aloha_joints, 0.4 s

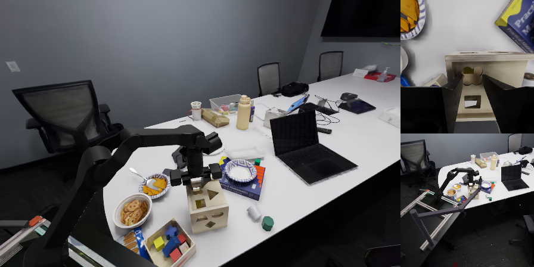R joints -28 134 112 -67 -1 -62, 407 -211 150, 3 1 -100, 56 -83 1, 32. Camera 32 -416 667, 76 37 -54, 41 -91 -4
[-0.486, 2.345, 1.957, -1.162, -0.024, -1.083, 0.37]

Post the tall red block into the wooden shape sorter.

[-0.565, 2.119, 1.719, -1.164, -0.017, -1.310, 0.44]
